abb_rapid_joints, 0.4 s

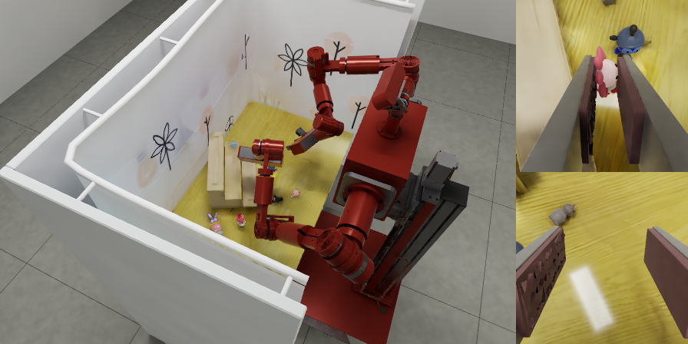R joints -11 104 -6 -104 52 117 133, 328 -159 122, 57 -22 -79, -36 -93 0, 43. L joints -127 -107 146 -94 -29 97 5, 399 -22 116, 11 -46 -88, -97 -23 0, 11. Camera 35 825 1302, 25 -54 -80, -91 -42 0
T_ROB_R: MoveAbsJ [-11.1,103.6,-6.1,-104.5,51.9,117.3,133.0], vmax, fine, tool0;
T_ROB_R: g_MoveTo 43.4;
T_ROB_L: MoveAbsJ [-126.6,-107.3,145.8,-93.9,-29.0,97.3,4.8], vmax, fine, tool0;
T_ROB_L: g_MoveTo 10.6;

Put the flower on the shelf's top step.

T_ROB_R: MoveAbsJ [-15.3,109.4,-7.2,-91.1,46.0,112.8,126.4], vmax, fine, tool0;
T_ROB_R: g_MoveTo 43.0;
T_ROB_L: MoveAbsJ [-142.7,-108.3,140.7,-81.6,-33.0,96.0,-6.2], vmax, fine, tool0;
T_ROB_L: g_MoveTo 0.4;
